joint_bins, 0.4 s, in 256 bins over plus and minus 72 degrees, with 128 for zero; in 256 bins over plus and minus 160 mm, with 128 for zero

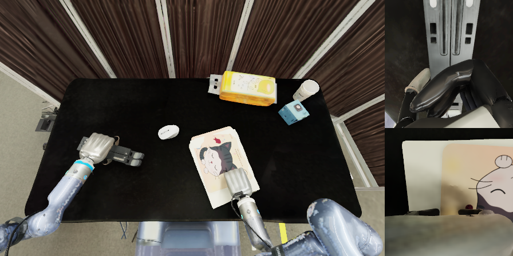R joints 54 -103 -16 -105 -28 93 -54, 308 -179 15, -5 13 -99, 93 36 0, 30, tips -16 95 117, -33 120 140, -31 78 86, -48 80 77, -59 82 57. L joints -34 -71 -14 -98 45 48 52, 413 316 88, -3 -17 -98, 97 -22 1, 59, tips 9 89 124, 27 141 142, 27 84 83, 38 88 64, 54 84 55. Camera 266 -18 749, 37 1 -93, 2 -100 0

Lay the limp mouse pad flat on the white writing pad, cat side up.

127 127 128 130 128 127 129 0 131 132 121 129 120 125 128 128 128 128 128 128 128 128 128 128 128 128 128 128 128 128 105 128 128 128 128 128 128 128 128 128 128 128 128 128 128 128
